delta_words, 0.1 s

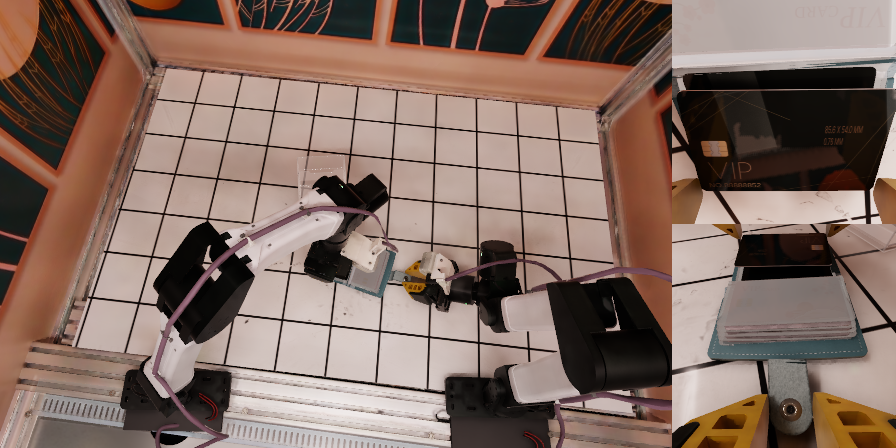R 159 852 204, -85 44 28, 32 3 95, 20. L -6 836 259, -7 100 0, -34 -2 -94, 84. Camera 868, 1 93 36, 100 -1 0

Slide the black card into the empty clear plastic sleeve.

R right 0 close 2 L right 6 down 1 away 1 tipright 2 close 2
